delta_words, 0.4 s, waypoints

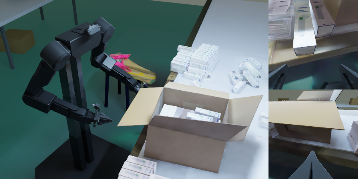R -145 1103 1282, 98 14 -11, -12 1 -99, 0. L 103 1235 1661, 70 56 -45, -54 0 -84, 99. Base. Camera 1266, 0 56 83, 100 0 0

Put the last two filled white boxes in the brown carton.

R right 0 L right 47 down 8 near 29 tipnear 1 cw 2 open 1 B500500500
